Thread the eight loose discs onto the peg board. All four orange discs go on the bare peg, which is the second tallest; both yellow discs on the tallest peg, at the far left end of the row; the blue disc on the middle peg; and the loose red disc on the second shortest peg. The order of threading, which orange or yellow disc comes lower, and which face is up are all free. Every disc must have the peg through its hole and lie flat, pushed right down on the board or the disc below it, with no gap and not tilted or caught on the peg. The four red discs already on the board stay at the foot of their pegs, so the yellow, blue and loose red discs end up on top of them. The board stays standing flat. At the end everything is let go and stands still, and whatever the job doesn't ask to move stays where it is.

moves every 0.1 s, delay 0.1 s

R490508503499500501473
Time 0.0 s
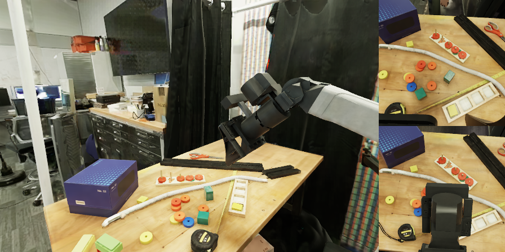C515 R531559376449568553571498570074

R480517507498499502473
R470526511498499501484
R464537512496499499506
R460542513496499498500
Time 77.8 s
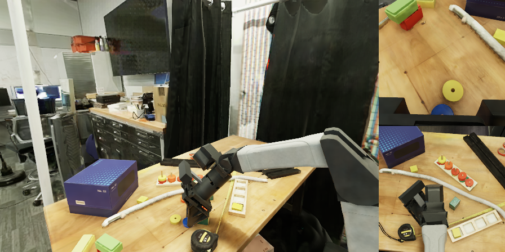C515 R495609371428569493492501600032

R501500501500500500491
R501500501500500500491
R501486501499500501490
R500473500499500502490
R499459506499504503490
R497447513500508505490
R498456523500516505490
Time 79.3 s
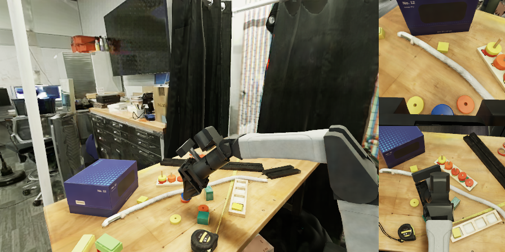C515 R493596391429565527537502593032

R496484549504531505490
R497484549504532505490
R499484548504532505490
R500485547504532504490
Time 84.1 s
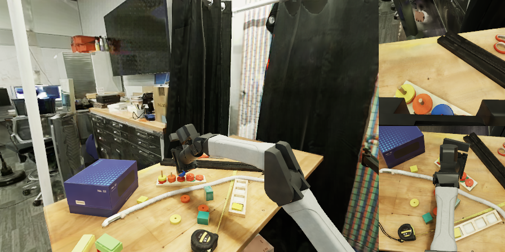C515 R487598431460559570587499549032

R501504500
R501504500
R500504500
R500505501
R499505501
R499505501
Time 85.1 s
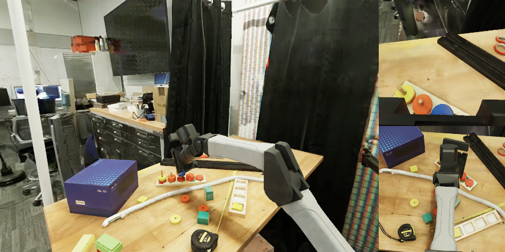C515 R487598431460559571586498550032

R500505500
R500505500
hold
R500492499
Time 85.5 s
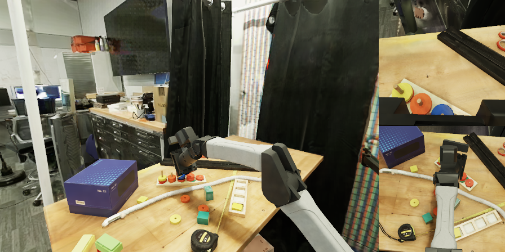C515 R487602432462561569586497550032

R500489500
R500490500
R500490500
R500490500
R500490500
R500490500501500502517
R500491500501500502517
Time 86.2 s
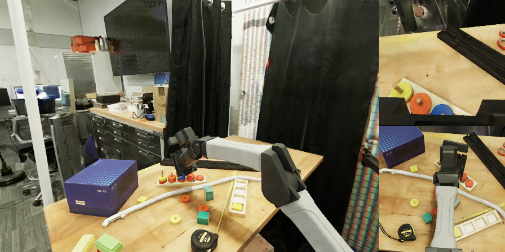C515 R487602431462561569586497550034

R500491500501500501514
R500494500
R500495500
R500497500
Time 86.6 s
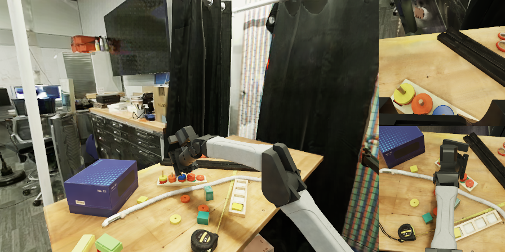C515 R487600432461560570586497550048

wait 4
R500491500501501503500
R500483500502501504500
R505477491502501504500
R510474482501501503500
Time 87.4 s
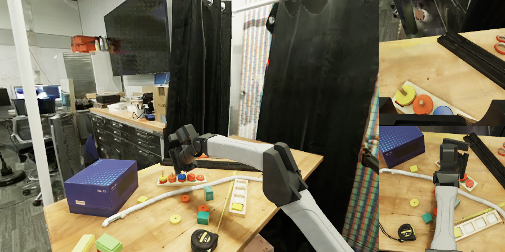C515 R487596431460558571587498550048

R513481469500500502500
R512489463500498501500
R507500470
R496510468500495501500
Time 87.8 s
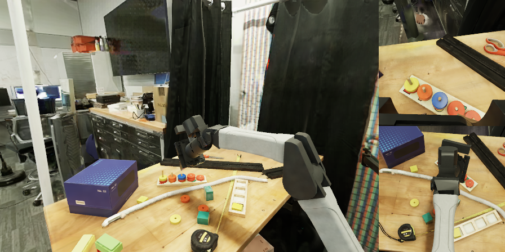C515 R495587421459558571586499551048

R490517466501492502500
R491521462501491501500
R488517460502489502500
R485509460504487504500
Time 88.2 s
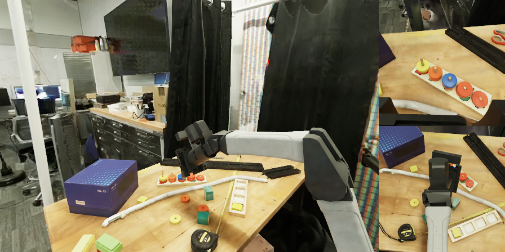C515 R495592409455559567583498556048

R485507462504487505500
R486508461504487505500
R485509460504487505500
R487512460503487504500
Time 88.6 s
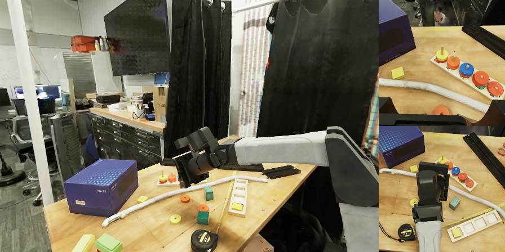C515 R493593396446555564576499565048

R487513461503487503500
R488512464502488503500
R489512468502489503500
R490511473502491502500
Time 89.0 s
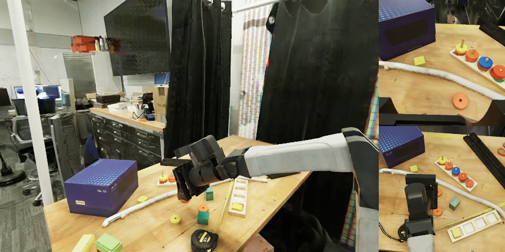C515 R491594384438553558569500573048

R492510480502493502500
R493511484501494501500
R494511485501494501500
R494512486501494500500
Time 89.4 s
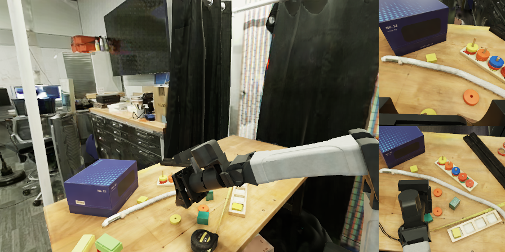C515 R490595379434550556565500576048

R494512485500494500500
R494512486500495500500
R495512486500495500500
R495513486500495500500
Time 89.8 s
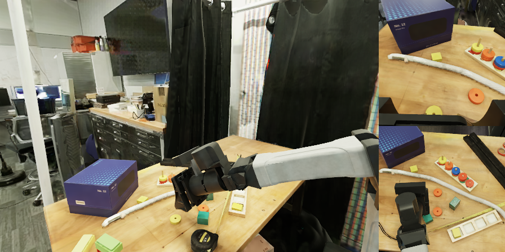C515 R489595376432550554563500578048

R496513489500496500500
R496512492500496499500
R496511494500497499500
R496511495
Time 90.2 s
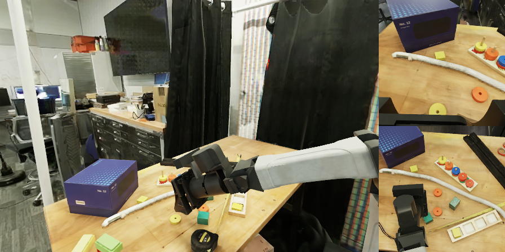C515 R489595374432549554562500579048

R496511495
R496511495
R497511495
R498509497
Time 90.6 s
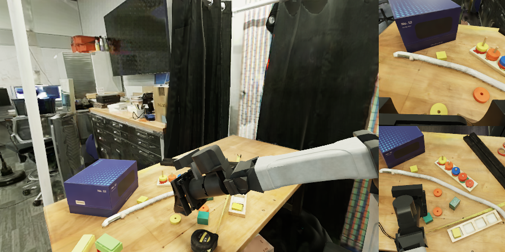C515 R489596373431549553560500580048

R499507499
R499505501
R499505501
R500505501
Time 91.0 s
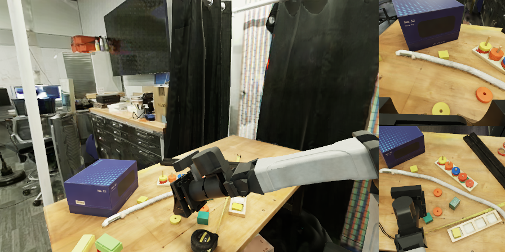C515 R488596373430549552560500580048

R500506501
R500506500
R501504500
hold
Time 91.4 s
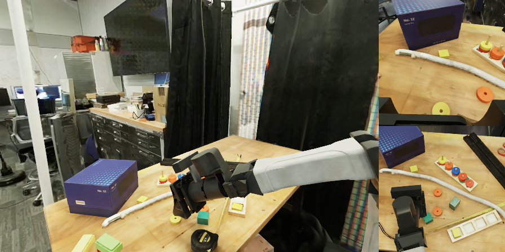C515 R488598373430550552560500580048

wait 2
R495508503
R491514505
R491515506
R492515505
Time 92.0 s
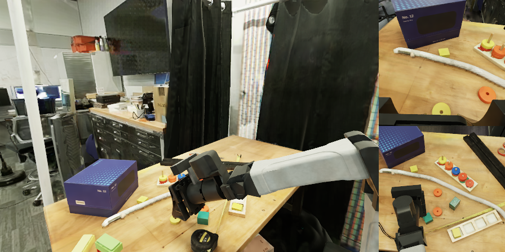C515 R487602374431551551560499580048

R493510504
R493507505501501503500
R494506504
R495504504
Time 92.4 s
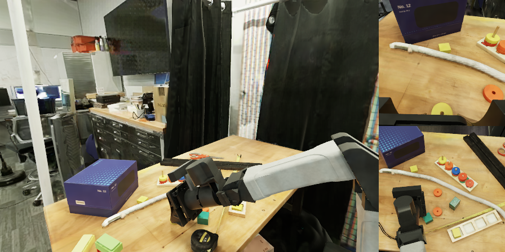C515 R485606375431551551560499580048

R496503503
R497504502
R498506502
R498508502
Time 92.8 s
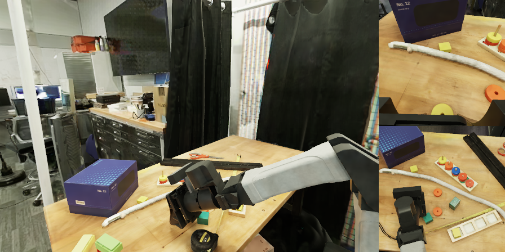C515 R485608375431551552560500580048

R497505502
R498501502
R498500502
hold
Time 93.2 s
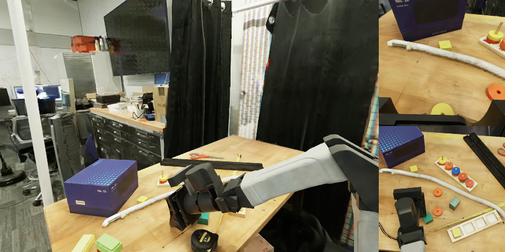C515 R485609375431550552560500580048

hold
R499500501500501500475
R499500501500501500475
R500500501500501500486
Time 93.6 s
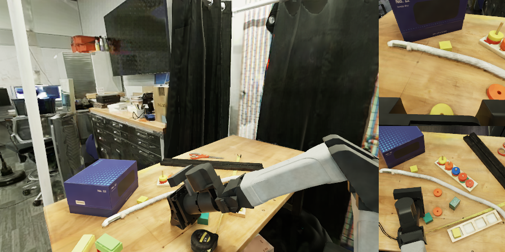C515 R484609375430550552559500580032

R500500501500501500491
R500500501500501500491
R500500501500501500491
R501486501
R501472501501501501490
R498456511502503503490
R495442522504505505490
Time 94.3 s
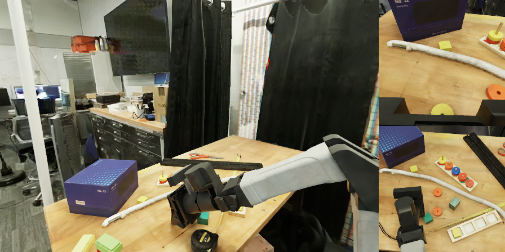C515 R484607375431551552560500580032

R493445534505508506490
R495459542504510505490
R498480547502511502490
R502499534500509498490
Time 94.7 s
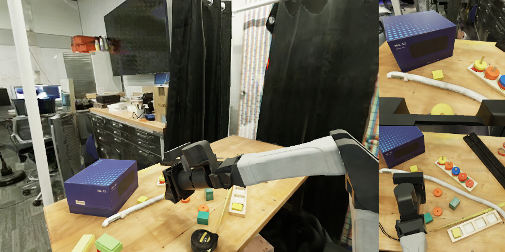C515 R479591387431541560566501575032

R501501532500508498490
R498493533501509500490
R494482542502510503490
R497480535503508503490
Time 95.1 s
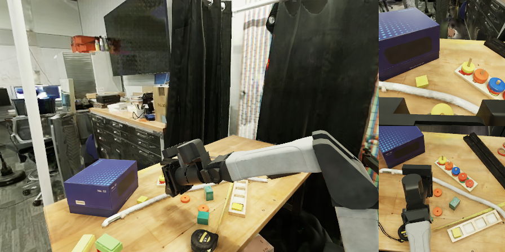C515 R478593397437542565572499570032

R499481536503509503490
R498484537502509502490
R494485541502510502490
R498489533501508501490
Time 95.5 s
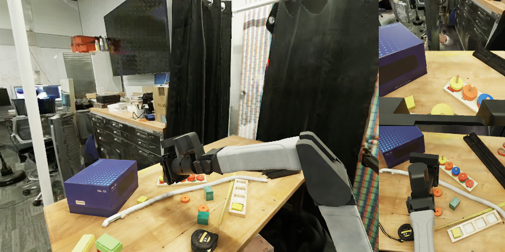C515 R475589409441538572577500564032

R501494528501507500490
R500497523500505500490
R496497522501504500490
R497498521
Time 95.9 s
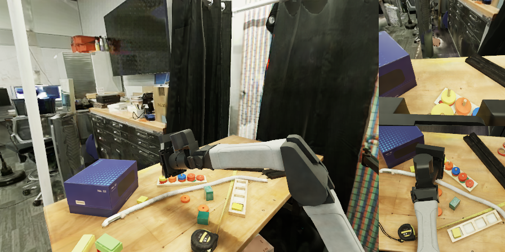C515 R473589417445537575581500559032

R499497518
R502495513
R503495510
R504496509
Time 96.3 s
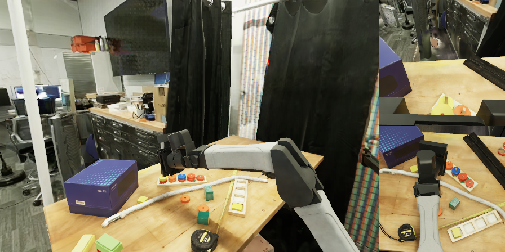C515 R472590421446537576582500558032

R503498510
R502500511
R502500511
R501498509
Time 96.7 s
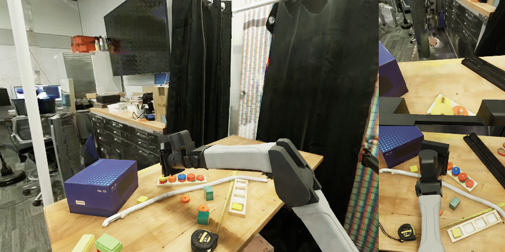C515 R473592423448538576582499557032

R500494506
R499490504
R499488503
R499488503
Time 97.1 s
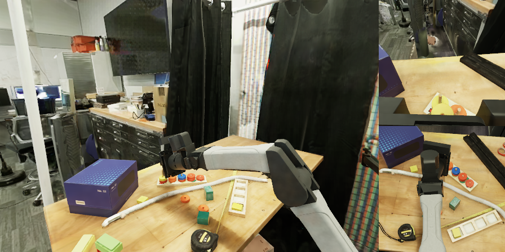C515 R473593424448538577583499556032

R500490503
R501495502
hold
hold
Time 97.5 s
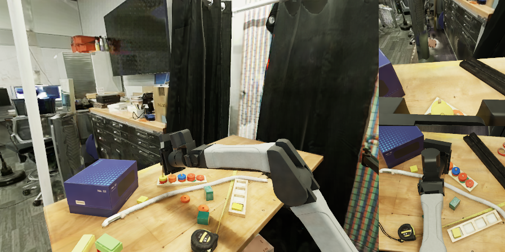C515 R473591425447536577582500557032

hold
hold
R496500502
R493500505
R490500507
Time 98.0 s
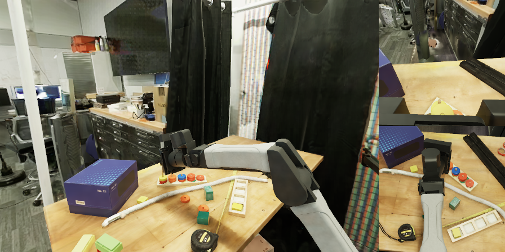C515 R472590426447536577582500557032

R493504505
R495508503
R495510503498501498490
R494509504
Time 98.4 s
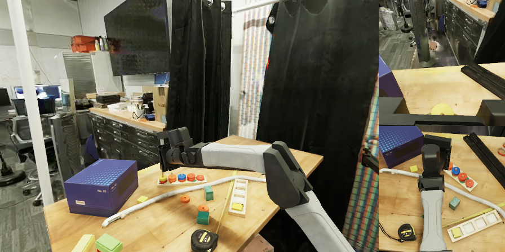C515 R470589428446535577582500557032

R493508505
R494508503
R496507501
R499507499
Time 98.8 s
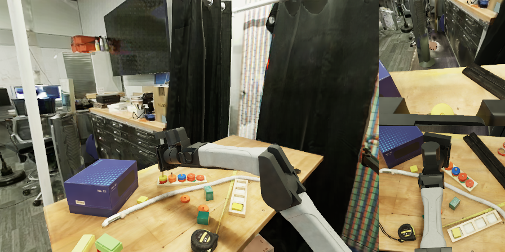C515 R468589429446535577582500557032

R499507498
R499506499
R499506499
R499505499
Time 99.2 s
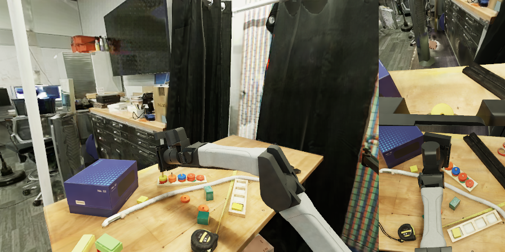C515 R468590429447536577582500557032

R500504500
R500502500
hold
hold
